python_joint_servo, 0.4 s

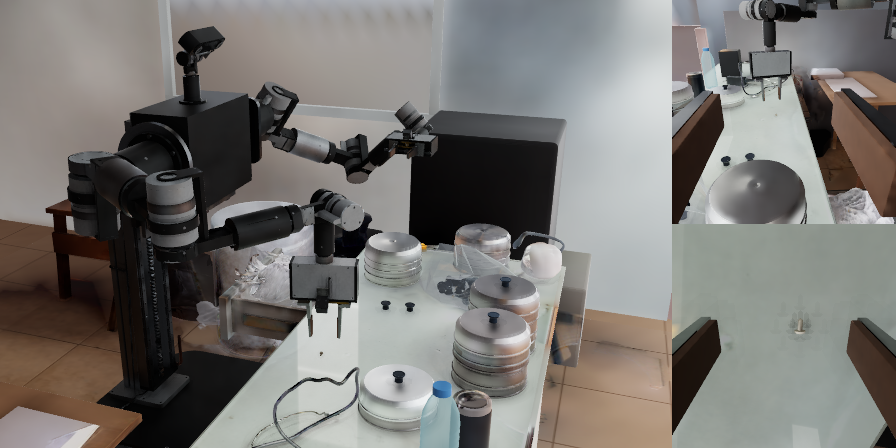R joints -2 56 4 -86 88 92 129, 503 -370 71, 0 0 -100, -97 -23 0, 54. L joints 33 48 111 92 46 73 45, 486 279 300, -1 -100 0, -100 1 0, 46. Camera 1021 -1742 852, -32 88 -34, 94 34 0
right.servo_j([-0.037, 0.979, 0.064, -1.507, 1.536, 1.608, 2.255])
right.gripper.move(0.054)
left.servo_j([0.573, 0.833, 1.931, 1.612, 0.805, 1.276, 0.790])
left.gripper.move(0.046)

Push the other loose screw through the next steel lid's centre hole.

right.servo_j([-0.105, 1.025, 0.033, -1.534, 1.487, 1.547, 2.372])
